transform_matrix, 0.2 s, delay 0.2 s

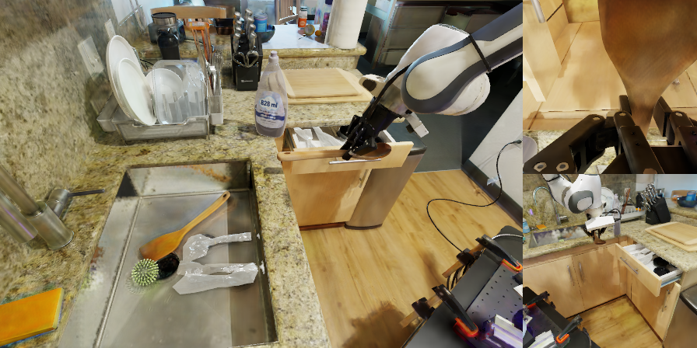R 573 80 236, 25 26 -93, -81 58 -6, 28. Camera 262 617 680, 58 -44 -68, -59 -81 2
matrix: -0.525 -0.813 0.252 0.573 -0.771 0.580 0.264 0.080 -0.361 -0.055 -0.931 0.236; gripper: 0.028

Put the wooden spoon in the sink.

matrix: -0.516 -0.816 0.261 0.544 -0.783 0.573 0.241 0.147 -0.346 -0.080 -0.935 0.236; gripper: 0.000
